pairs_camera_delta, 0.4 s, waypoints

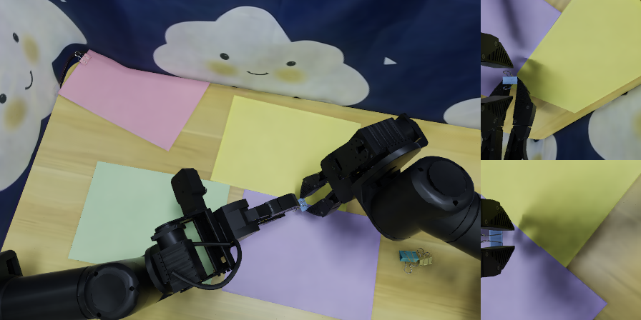R 139 80 741, -27 39 88, 42 87 -26, 21. L 84 88 706, 70 -12 71, 59 -47 -66, 38. Camera 793, 0 -29 -96

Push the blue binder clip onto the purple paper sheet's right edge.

R: position x=+0 y=+0 z=+0 grip=-11 | L: position x=+2 y=+2 z=+0 rotation rx=-0.1 ry=+0.0 rz=+0.0 grip=+1
